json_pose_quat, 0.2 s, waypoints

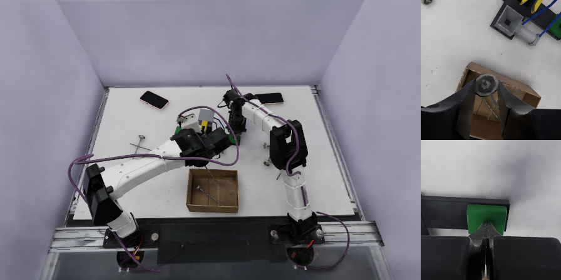R 425 -105 42, 26 -3 -97, -17 -99 -2, 0. L 240 57 201, 65 16 -75, 35 -93 10, 31. Camera -158 15 926, 53 -1 -85, -2 -100 0
{"right": {"position": [0.425, -0.105, 0.042], "rotation": [0.003, 0.988, -0.085, 0.132], "gripper": 0.000}, "left": {"position": [0.240, 0.057, 0.201], "rotation": [0.015, -0.916, -0.183, -0.357], "gripper": 0.031}}

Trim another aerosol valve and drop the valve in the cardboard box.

{"right": {"position": [0.425, -0.105, 0.031], "rotation": [0.006, 0.988, -0.085, 0.128]}, "left": {"position": [0.215, 0.055, 0.170], "rotation": [-0.004, -0.923, -0.263, -0.281], "gripper": 0.000}}
